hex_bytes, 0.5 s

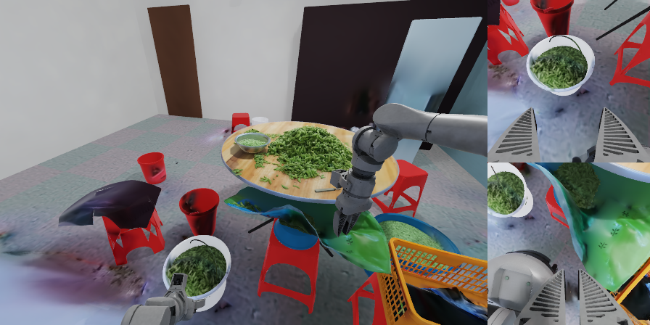R 333 549 469, 0 100 0, 96 0 27, 23. L -226 847 389, -4 87 50, 100 4 0, 118. Base. Camera 624, 0 50 87, 100 1 0

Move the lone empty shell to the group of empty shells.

800800800800800800CE480080080080080080003691D768880
